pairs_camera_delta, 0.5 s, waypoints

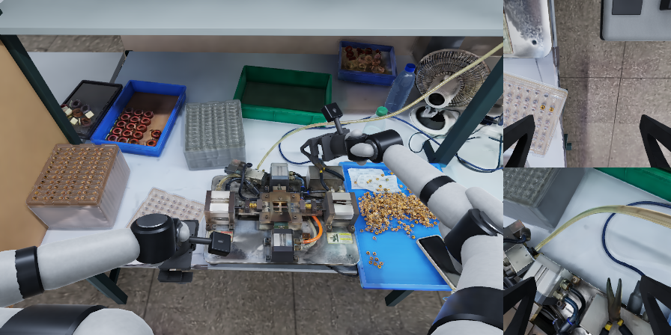R 184 -64 909, -48 -5 88, 85 -29 45, 89. L -152 214 719, 0 63 77, -1 77 -63, 89. Camera 877, 0 -62 -78

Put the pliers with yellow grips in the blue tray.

R: position x=+33 y=+49 z=+4 rotation rx=-10.6 ry=+12.8 rz=-8.9 | L: position x=+0 y=+3 z=+0
